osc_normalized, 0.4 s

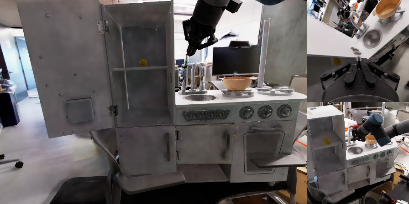R 670 112 467, 70 -3 -71, -65 -44 -62, 1. Camera 204 404 421, 93 -29 -23, -31 -95 -6

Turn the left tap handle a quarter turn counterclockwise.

[0.571, -0.258, -0.140, 0.619, 0.128, -0.520, 0.99]
